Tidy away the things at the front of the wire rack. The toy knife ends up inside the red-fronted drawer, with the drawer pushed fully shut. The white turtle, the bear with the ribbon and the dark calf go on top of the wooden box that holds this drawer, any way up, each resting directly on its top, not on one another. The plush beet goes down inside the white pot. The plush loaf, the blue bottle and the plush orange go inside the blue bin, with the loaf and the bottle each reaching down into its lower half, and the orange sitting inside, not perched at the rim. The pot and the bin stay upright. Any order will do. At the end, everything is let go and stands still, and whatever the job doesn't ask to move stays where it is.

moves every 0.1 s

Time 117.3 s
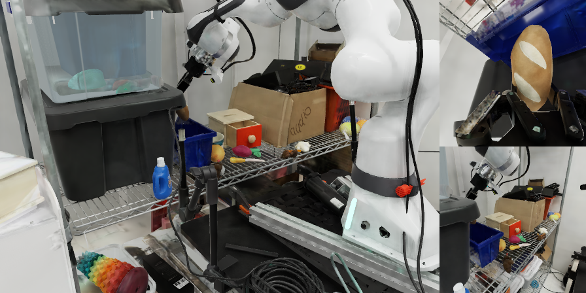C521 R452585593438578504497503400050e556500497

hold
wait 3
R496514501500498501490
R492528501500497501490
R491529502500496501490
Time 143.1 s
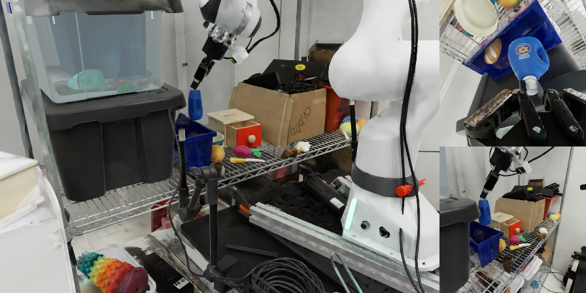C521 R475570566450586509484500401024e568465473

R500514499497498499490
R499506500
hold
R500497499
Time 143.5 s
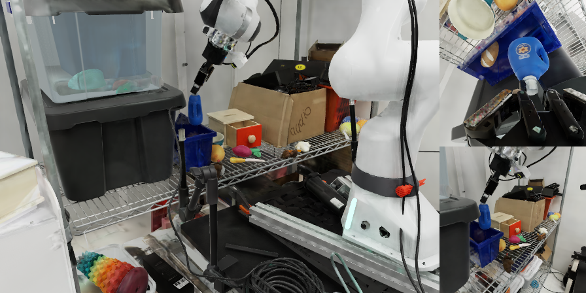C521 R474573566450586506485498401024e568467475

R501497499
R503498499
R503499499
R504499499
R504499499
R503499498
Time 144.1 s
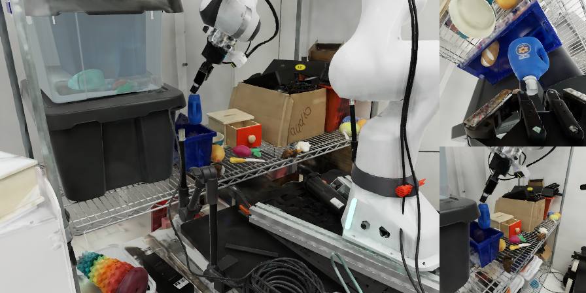C521 R474572567450586506485498401024e568467475

R503499498
R502499498
R502499498
R502500498
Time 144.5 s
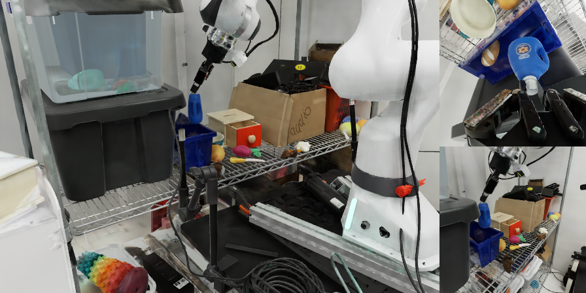C521 R474572567451587506486499401024e568467475

R502501498
R502501498
R501501498
hold
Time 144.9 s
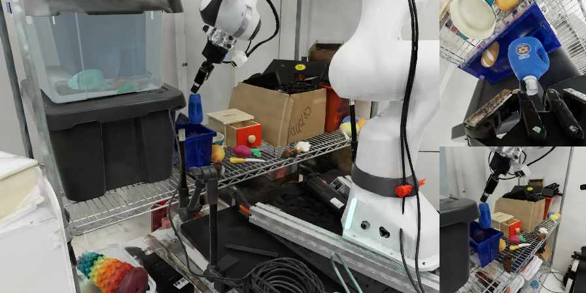C521 R475572566451587506485498401024e568467474

hold
hold
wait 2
R497515501
R494530500
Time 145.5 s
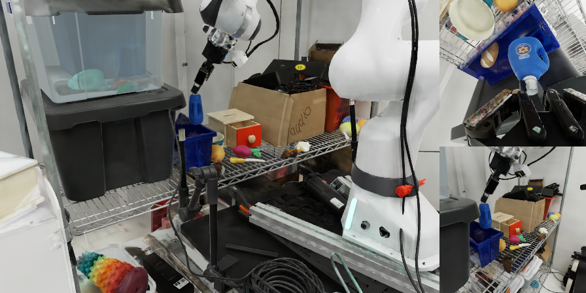C521 R475573565451587506485498401024e568467475

R493530501
R489539505
R485545507
R486538509502501502490
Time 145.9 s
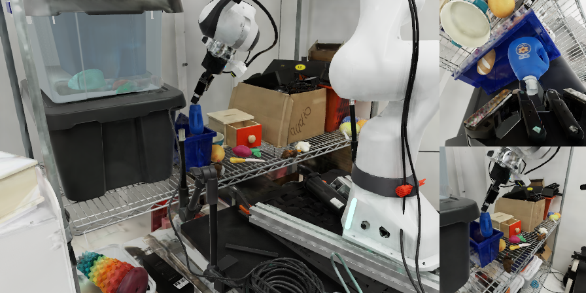C521 R474582564452588505485497401024e567470478

R485542509502501502490
R484545510502501502490
R486536511502500502490
R484538511502500503490
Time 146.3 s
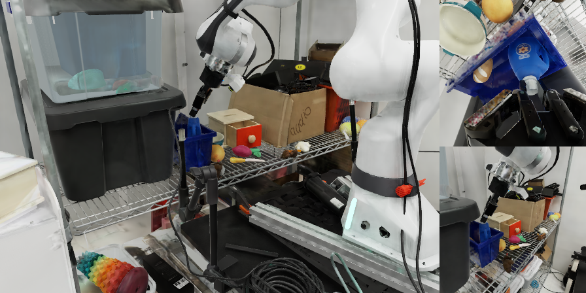C521 R473593563453588505484497401024e565475483

R484536513502500503490
R484536514503500503490
R485528514503499502490
R486525514503499502490
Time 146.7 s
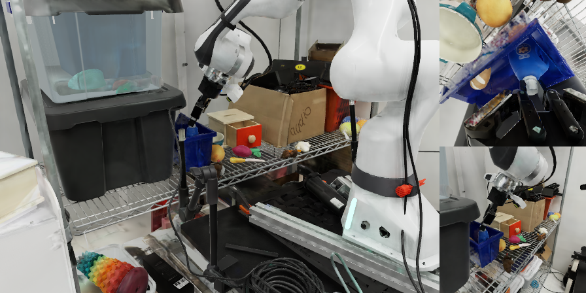C521 R471601563452588505484497401024e563479486

R486522514503499502490
R487521513503500503490
R488520513503500502490
R488520512503499502490
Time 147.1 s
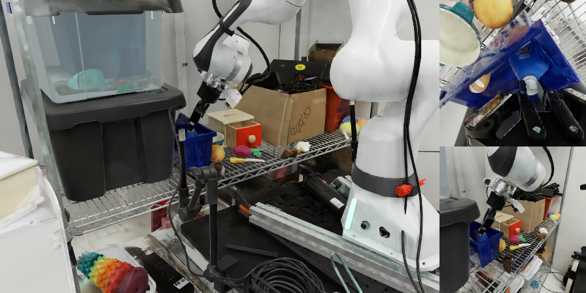C521 R470605563452588505483497401024e562482488

R488518512503499502490
R488517512503499502490
R489517512503499502490
R490516512503500502490
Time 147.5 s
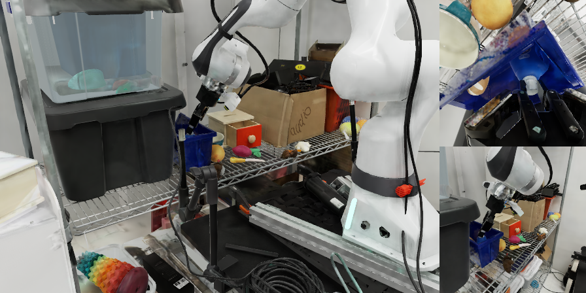C521 R469608563452588505484497401024e561484490

R491513512503500502490
R491511512503500502490
R491509512503499502490
R491508511503499502490
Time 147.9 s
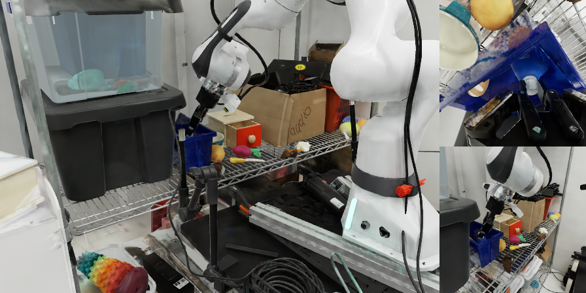C521 R469609564452587505484497401024e561485490

R492508511503499502490
R493508509
R495506506
R497503504
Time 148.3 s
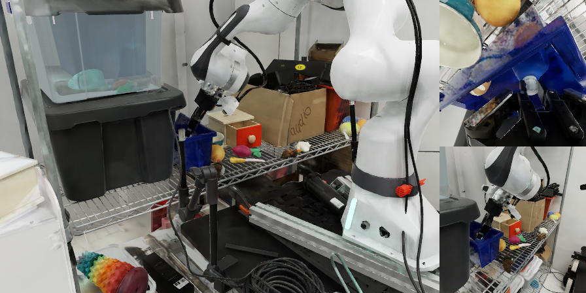C521 R467611566450587507484499401024e560488492

R498500502
R500498500
R501498499
R501498498
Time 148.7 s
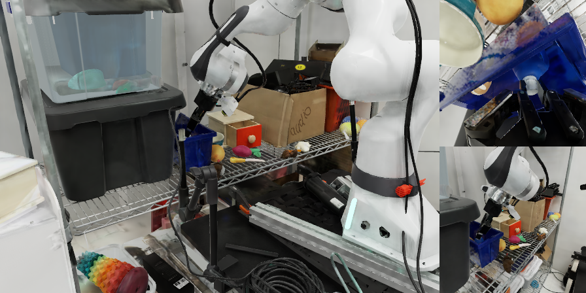C521 R466611567450586507484499401024e560489492

R501498498
R501498498
R501498498
R501498498
R501498498
R501498498
R501498498
R501498498
R501499498
R501499498
R501499498
R501499498
R501499498
R501500497
R501500497
R501500498
hold
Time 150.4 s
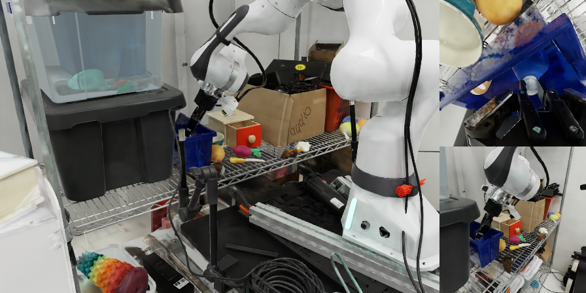C521 R467611566450586507485499401024e560488492

hold
hold
hold
R501500500499500500540
R501500500499500500540
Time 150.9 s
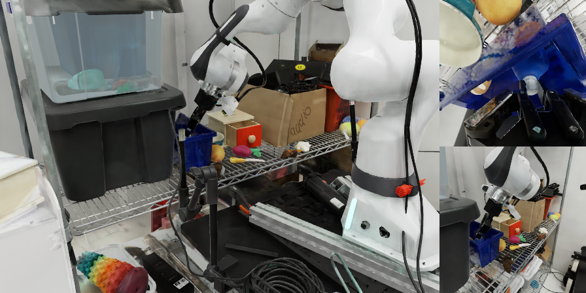C521 R467611566450586507484499401028e560488492

R501499500499500500540
R501499500499500500532
R503487501501498500523
R505475502502496499514
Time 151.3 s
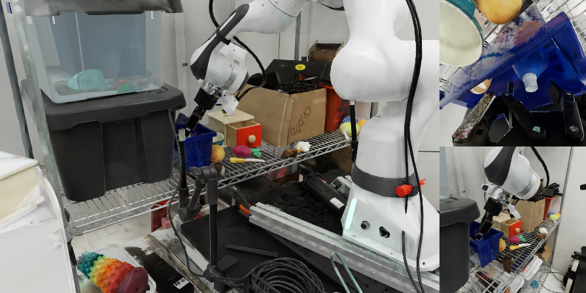C521 R467610567450586507485499401062e560487491

R510468503505490499505
R515465503508485498500
R524470505510480497500
R531477507511478496500
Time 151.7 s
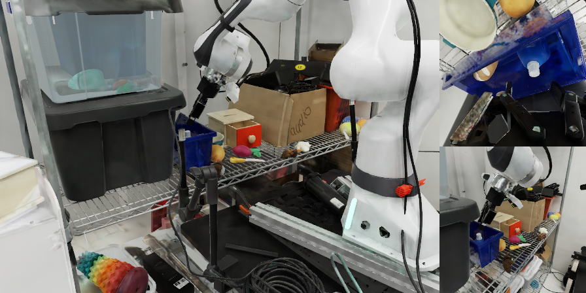C521 R470600569451587507497507400065e564482489

R536485508512476496500
R538490509512476496500
R538495508512475496500
R537498508512475495500
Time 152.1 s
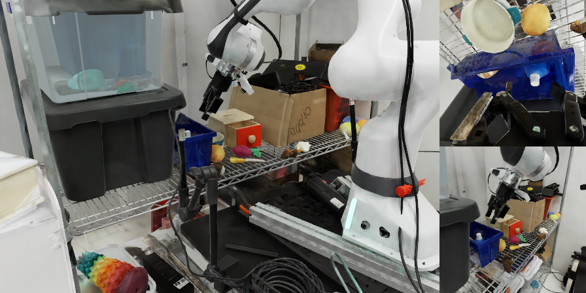C521 R482596572453588506519517403065e571479488

R536502507512475495500
R535505506512475495500
R533511504511475495500
R531516503511475496500
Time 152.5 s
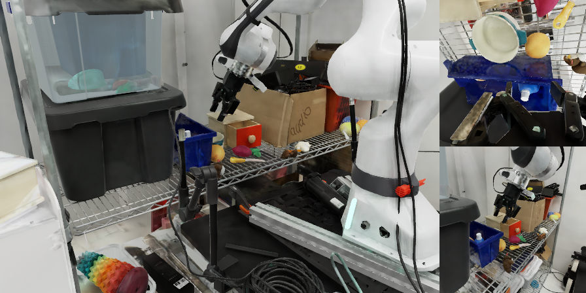C521 R494598574456590505542525413065e577479488

R524523501511475496500
R518530500511475496500
R508534499510476497500
R500534500509478498500
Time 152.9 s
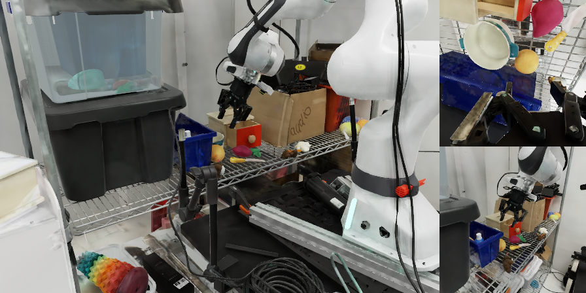C521 R501606572461592503562529427065e580480490

R496531503508482499500
R494526507508485499500
R493522511507488500500
R492519513507490500500
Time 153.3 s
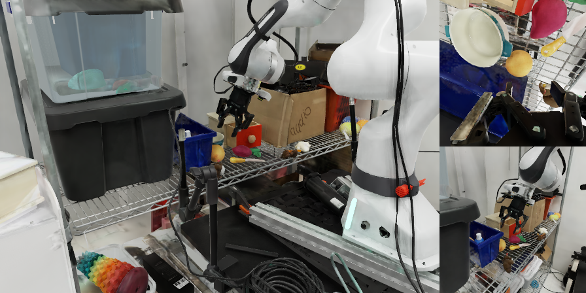C521 R502612570463593500573529438065e580484492

R491517515507492500500
R490516516507493501500
R489516516507493501500
R488516515506493501500
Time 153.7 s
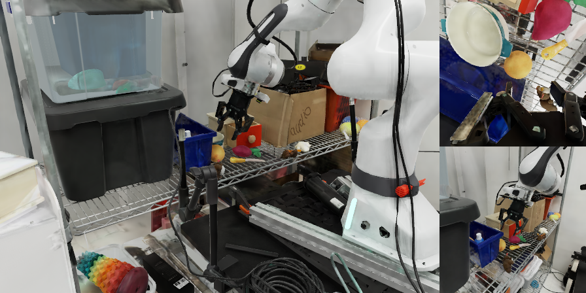C521 R501615569464593500577529443065e580485494

R489515516506494501500
R490512516505496501500
R491510516505497501500
R492508516505498501500
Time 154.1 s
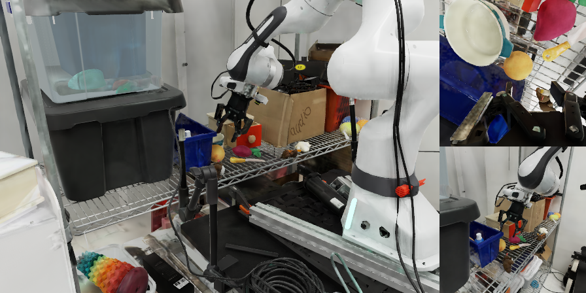C521 R501617570464593499579530446065e579487495

R492507515505498501500
R492507515505498501500
R492507513504499501500
R494506509
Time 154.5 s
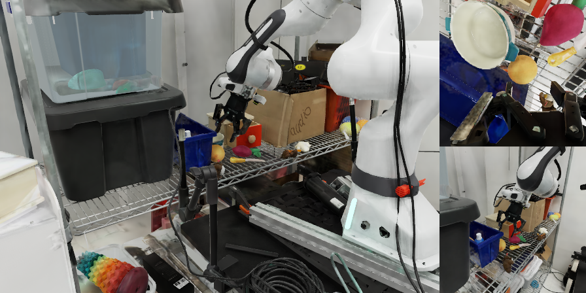C521 R499618572464593502579532448065e579489496

R497504505
R499501502
hold
R501497499
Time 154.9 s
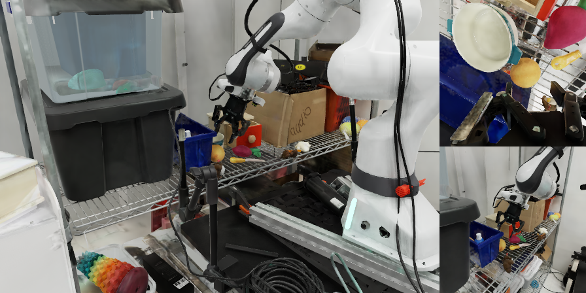C521 R498619574463593503579533448065e578490497

R501497499
R501498498
R501498498
R501498498
R501498498
R501498498
R501498498
R501498498
R501498498
R501498498
R501499497
R501500497
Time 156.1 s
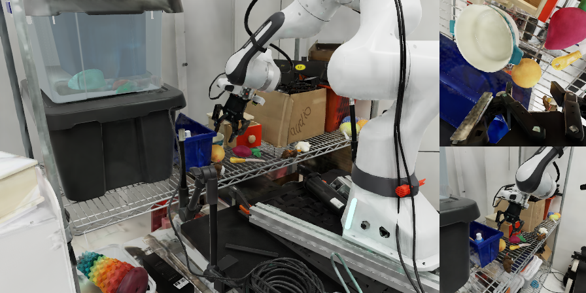C521 R498618574463593503579533448065e578490496

R502500497
R501500497
R501500498
hold
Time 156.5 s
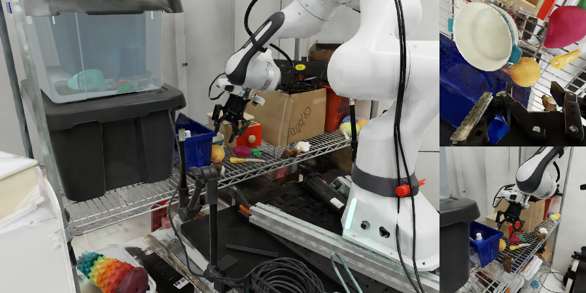C521 R498619573464593503579533449065e578490496

hold
hold
hold
R495514501499500501513
R490525502499500501513
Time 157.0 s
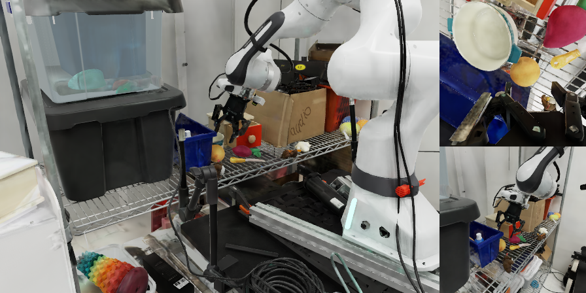C521 R498619573464593503579532449072e578490496

R488529503499500501510
R484534505
R482533509
R482531512
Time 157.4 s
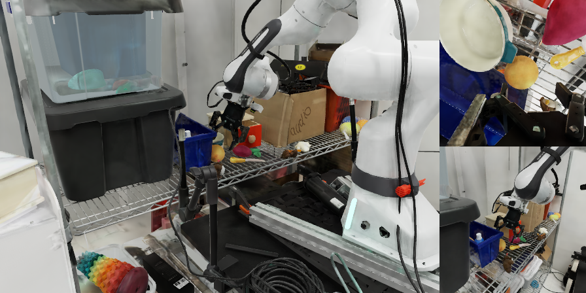C521 R497626571464593501580531448078e576494498

R484528514
R487521514
R488519514
R489517513
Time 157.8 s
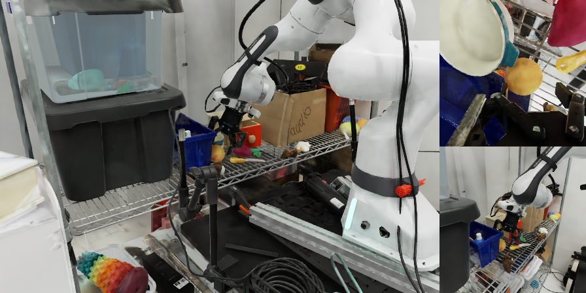C521 R495630571464593500580531448078e574497500

R489518512
R489518512
R489517511
R490516511
